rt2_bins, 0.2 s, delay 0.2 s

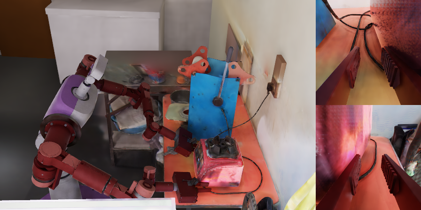R 767 -145 47, 97 18 -19, 19 -98 1, 29. L 755 108 53, 86 -6 -51, -8 -100 -1, 29. Base. Camera 563 -1321 1332, -3 82 -56, 100 3 0

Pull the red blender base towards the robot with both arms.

0 123 128 129 128 128 128 171 123 128 128 128 128 129 170 128 128 128
